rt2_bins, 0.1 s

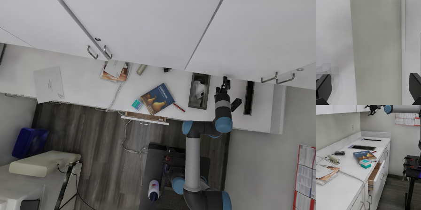R 739 -104 476, 87 -8 -48, -48 4 -88, 85. Camera 479 235 1349, 9 1 -100, 13 -99 0

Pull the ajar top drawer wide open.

0 124 128 131 128 128 128 0
